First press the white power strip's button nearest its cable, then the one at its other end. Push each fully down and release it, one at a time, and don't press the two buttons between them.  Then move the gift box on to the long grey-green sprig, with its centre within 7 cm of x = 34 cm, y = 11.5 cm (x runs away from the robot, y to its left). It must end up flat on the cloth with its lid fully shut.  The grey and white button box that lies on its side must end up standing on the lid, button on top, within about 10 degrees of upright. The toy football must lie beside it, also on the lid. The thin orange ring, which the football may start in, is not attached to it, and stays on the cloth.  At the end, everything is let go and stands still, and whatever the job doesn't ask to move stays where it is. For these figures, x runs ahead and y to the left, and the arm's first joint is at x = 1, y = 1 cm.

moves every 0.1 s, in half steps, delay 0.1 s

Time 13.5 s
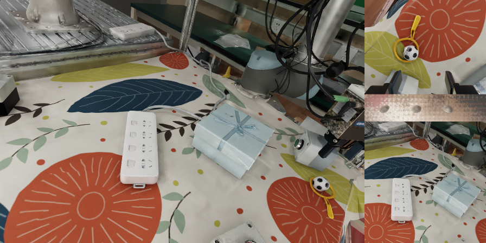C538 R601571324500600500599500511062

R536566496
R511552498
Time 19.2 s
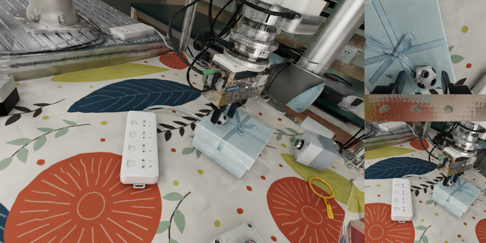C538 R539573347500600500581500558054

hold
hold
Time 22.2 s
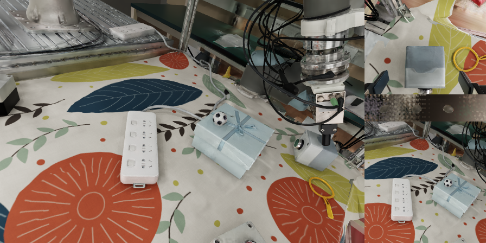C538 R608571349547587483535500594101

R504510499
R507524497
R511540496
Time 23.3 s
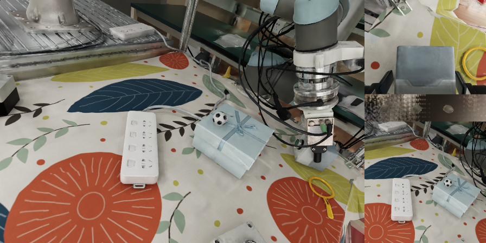C538 R611586348547587483535500594069

R500500500500500500460
R500500500500500500460
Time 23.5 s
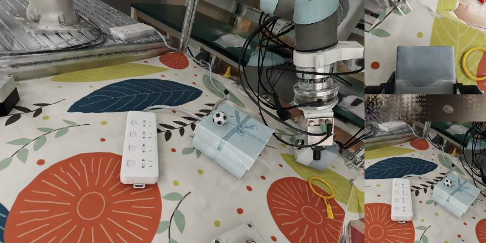C538 R611586348547587483535500594070

R500500500500500500460
hold
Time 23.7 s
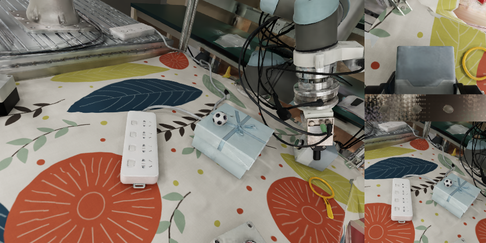C538 R611586348547587483535500594070

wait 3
R500486500
R500474500
R498452498502500502490
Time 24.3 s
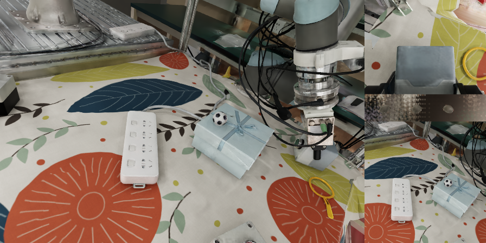C538 R612584348547587483535500594070

R498442498501502504490
R486432497510504519490
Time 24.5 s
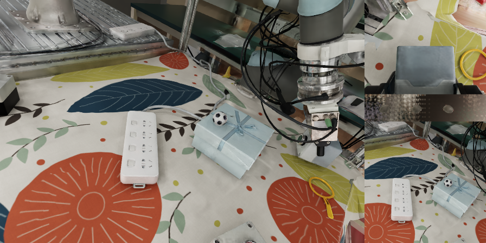C538 R611579347546587483535500594070

R476430497517506533490
R457436492526508547490
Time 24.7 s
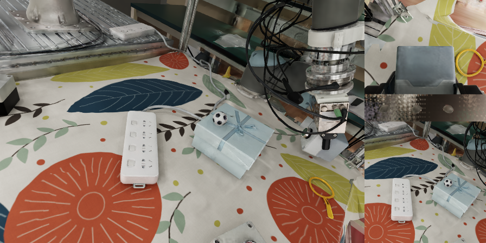C538 R609571347534593489538498593070

R445446489529510552490
R429460486532510557490
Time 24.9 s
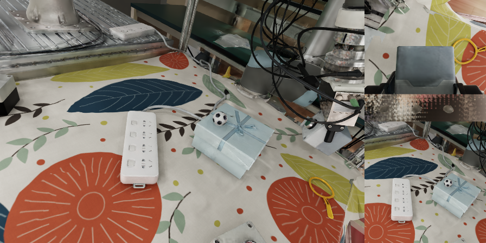C538 R603567346517598497541495591070

R424468485532510557490
R418478483532510557490
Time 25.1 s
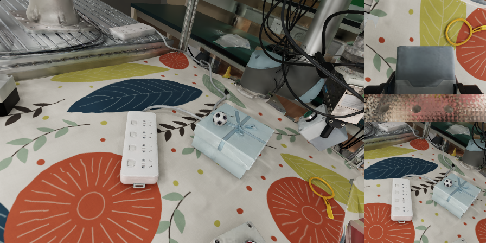C538 R598564345503600505544494590070

R418482483530510556490
R420484484530508556490
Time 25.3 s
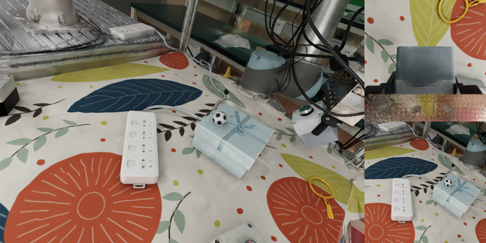C538 R590563344486598515548493587070

R420484484530508556490
R420484482531510554490
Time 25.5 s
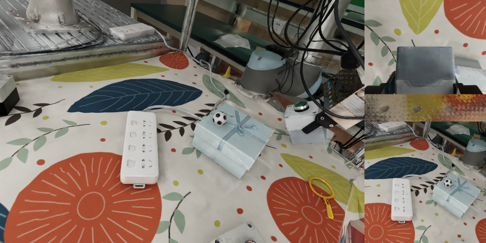C538 R583561343469592525551494586070

R420484482531510554490
R424484483526508547490
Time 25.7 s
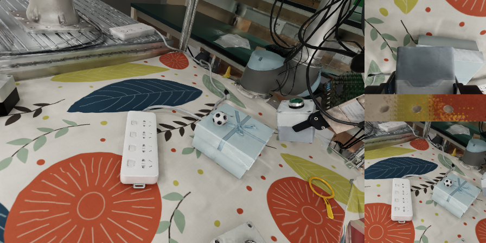C538 R575560341455582535555495583070

R428486483522506540490
R422486482519506535490
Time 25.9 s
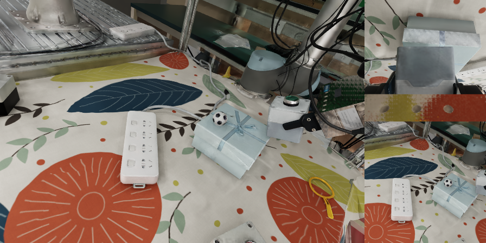C538 R569559340445573542557496582070

R415486478519506535490
R424490481518506531490
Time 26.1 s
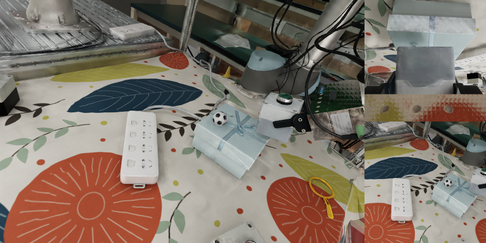C538 R561557338439563547559498580070

R440494484514504528490
R465500492510504519490
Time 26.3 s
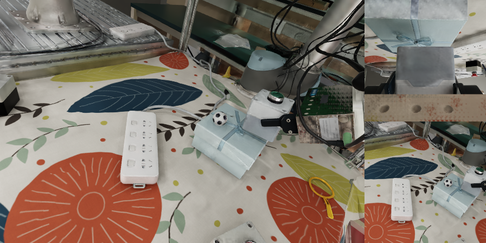C538 R555557337434555551561499579070

R479504495508502512490
R493504496
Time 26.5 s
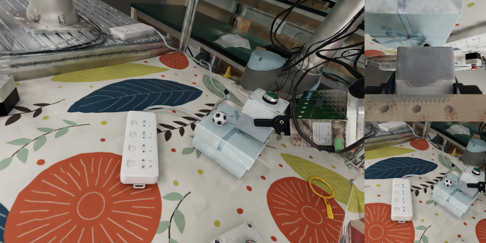C538 R553557336432551553562500579070

R497502497
hold
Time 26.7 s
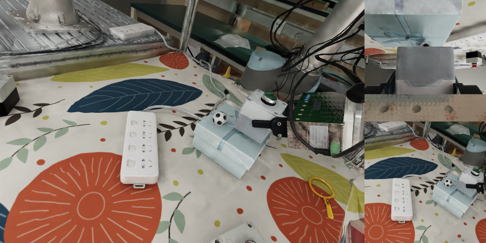C538 R553557336432550554562499579070

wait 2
R498506500
R498514500
R498522500
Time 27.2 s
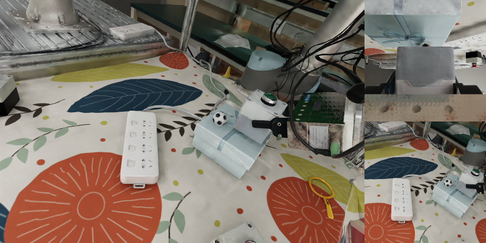C538 R553558336432550554562500579070

R500524500
R500522500
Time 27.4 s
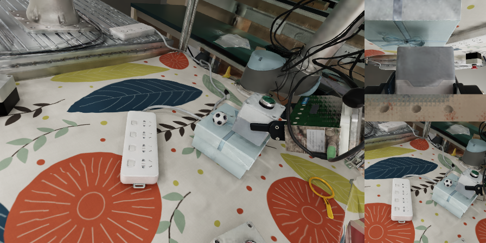C538 R553561336432550554562500579070

R500522500
R500520500
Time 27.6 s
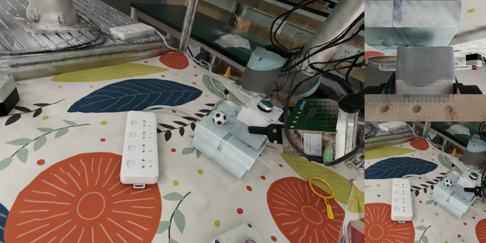C538 R553562336432550554562500579070

R500518500
R500514500
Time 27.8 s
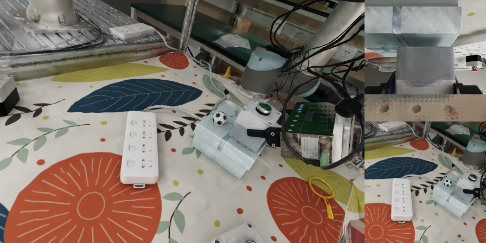C538 R553564336432550554562500579070

R500512500
R500510502
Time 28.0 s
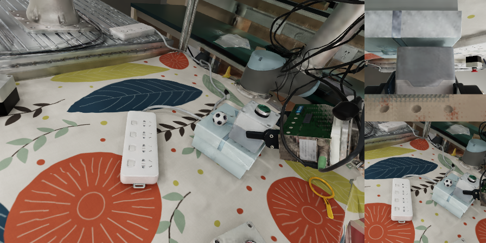C538 R553565336432550554562500579070

R500508502
R500506500
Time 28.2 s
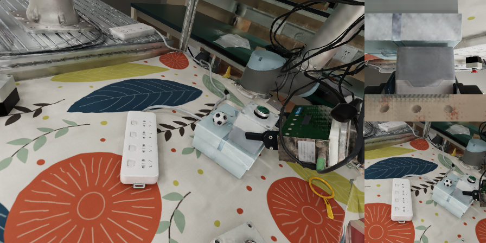C538 R553566336432550554562500579070

R500506500
hold
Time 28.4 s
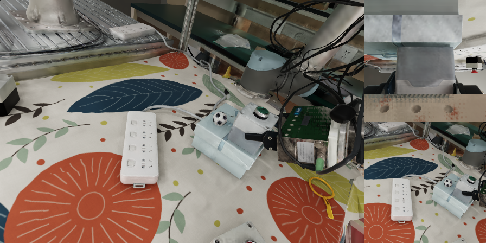C538 R553566336432550554562499579070

hold
hold
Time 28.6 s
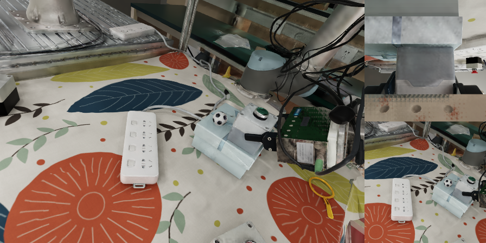C538 R553566336432550554562500579070

hold
R500500500500500500526
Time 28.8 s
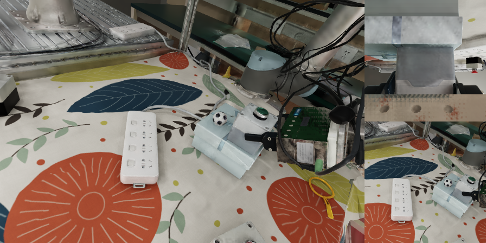C538 R553566336432550554562499579070

R500500500500500500526
R500500500500500500521
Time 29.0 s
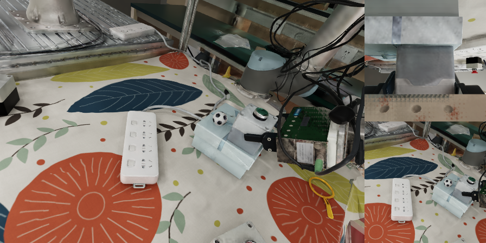C538 R553566336432550554562500579090

R500500500500500500505
hold
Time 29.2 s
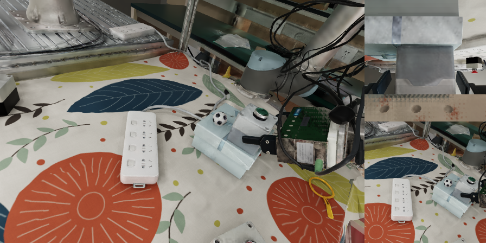C538 R553566336432550554562500579094

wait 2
R510496492
R518494486
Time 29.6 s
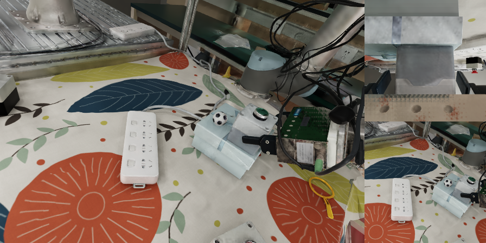C538 R553566335432550554562500579094

R540480470
R553468459
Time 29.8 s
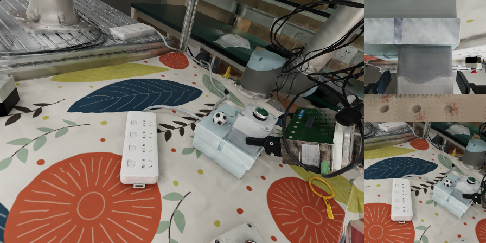C538 R555565334432550554562499579094

R555438457
R543420467
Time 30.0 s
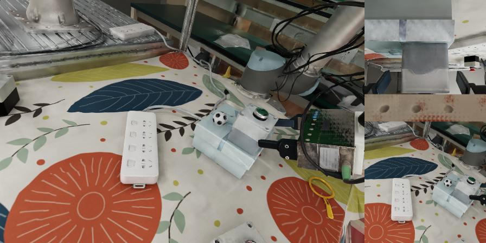C538 R561561329432550554562499579094

R527416480
R520428486
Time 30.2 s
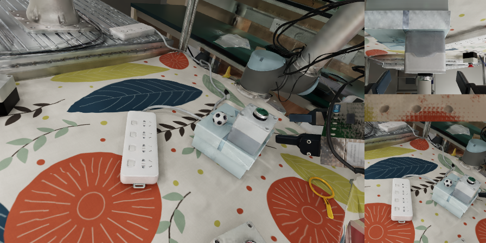C538 R564552327432550554562500579094

R512450492
R508464494
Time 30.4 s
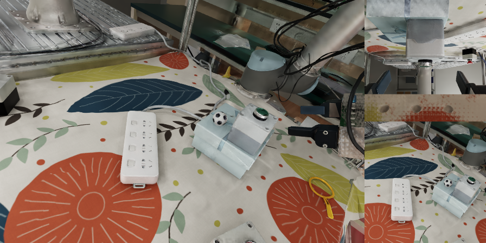C538 R565547326432550554562499579094

R502484498
R502494498
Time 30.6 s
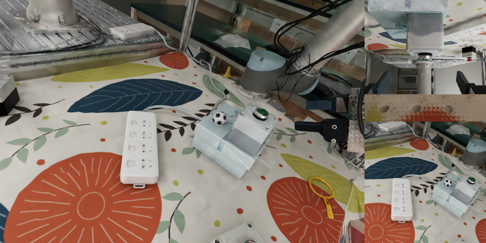C538 R565545326432550554562499579094

hold
hold
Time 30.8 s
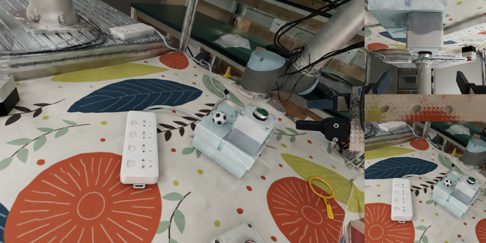C538 R565545326432550554562499579094

hold
hold
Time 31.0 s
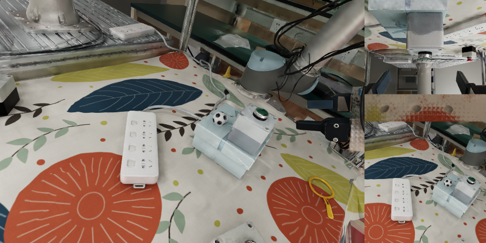C538 R565545326432550554562499579094

hold
hold
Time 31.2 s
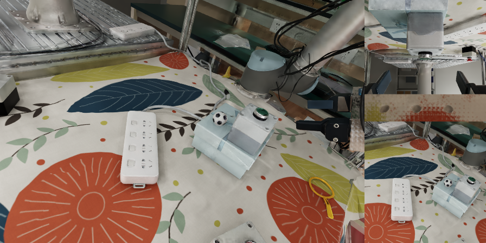C538 R565545326432550554562499579094

hold
hold
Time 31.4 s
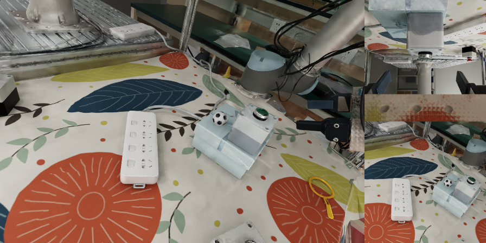C538 R565545326432550554562499579094

hold
hold
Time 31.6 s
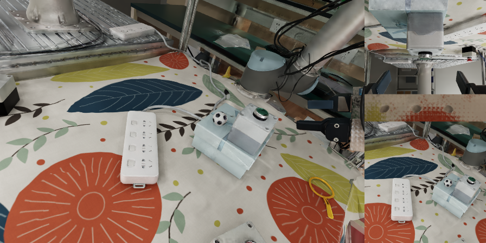C538 R565545326432550554562499579094

hold
hold
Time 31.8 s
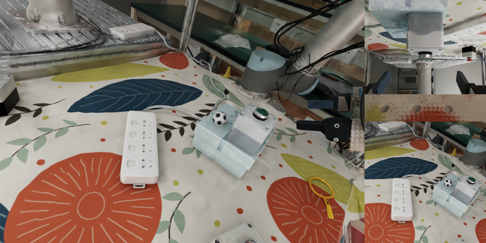C538 R565545326432550554562499579094

done
